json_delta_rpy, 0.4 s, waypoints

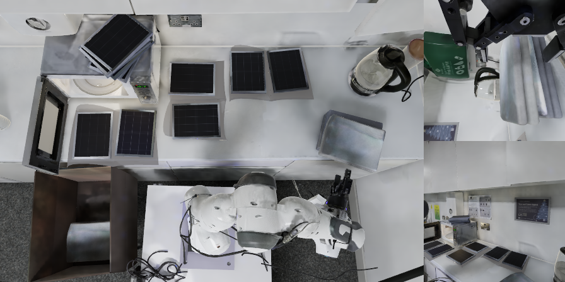R 200 -548 141, 94 -31 -11, -11 4 -99, 88. Camera -14 3 1410, 25 -1 -97, 3 -100 2

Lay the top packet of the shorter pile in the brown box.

{"arm": {"position": {"x": 31.1, "y": -30.5, "z": -33.8}, "rotation": {"roll": -2.1, "pitch": -6.4, "yaw": 0.9}, "grip": 0.80}}
